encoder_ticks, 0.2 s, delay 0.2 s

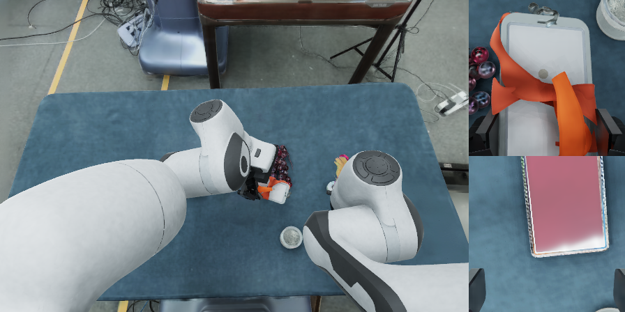R joints -8 -9 4 -159 -15 147 70, 371 -295 127, -5 -15 -99, -96 28 1, 80. L joints -24 19 -6 -124 -37 140 65, 459 -94 122, -16 -39 -90, -94 35 1, 54. Camera 226 -27 851, 40 1 -91, 2 -100 -1
1953,1947,2099,242,1881,3718,2843,80,1769,2261,1978,636,1623,3643,2785,54

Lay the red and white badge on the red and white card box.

2079,1905,2007,256,2260,3717,2569,80,1769,2261,1978,636,1623,3643,2785,38
